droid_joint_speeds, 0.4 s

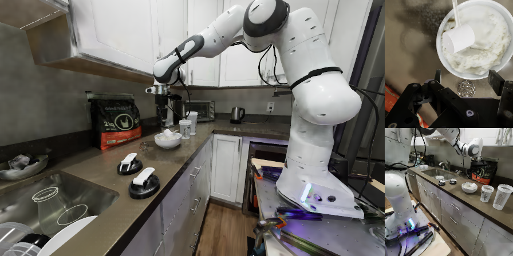R joints -10 22 5 -98 0 125 -56, 671 -68 144, 7 1 -100, -78 63 -5, 76. Camera 236 522 284, 36 -90 -23, -93 -37 1

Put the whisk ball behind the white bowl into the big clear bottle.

[0.16, 0.12, 0.04, 0.07, -0.06, 0.10, 0.22, 0.15]
